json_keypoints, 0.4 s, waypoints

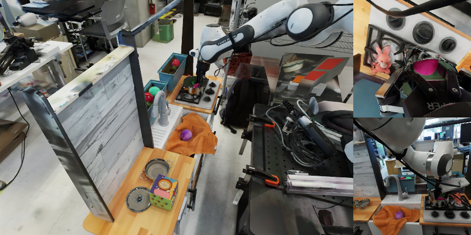R 658 -425 231, 11 1 -99, -43 90 -4, 64. Camera 437 581 883, 25 -71 -66, -94 -34 1
{"arm": {"points": [644.4, -426.1, 349.8, 676.0, -462.9, 232.3, 639.9, -387.5, 228.8]}}

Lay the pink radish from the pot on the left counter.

{"arm": {"points": [647.3, -426.1, 346.2, 675.8, -457.5, 228.4, 645.0, -393.1, 225.5]}}
